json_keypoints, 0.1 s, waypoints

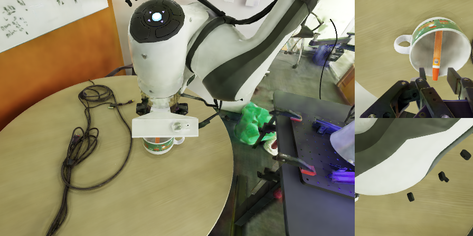R 567 94 159, 12 -35 -93, 94 35 0, 38. Camera 428 436 547, 19 -67 -71, -95 -31 4
{"arm": {"points": [552.3, 135.9, 270.8, 540.2, 84.5, 159.3, 594.2, 104.4, 159.1]}}

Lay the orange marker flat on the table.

{"arm": {"points": [570.8, 147.4, 256.1, 556.4, 92.9, 146.3, 611.8, 108.8, 146.3]}}
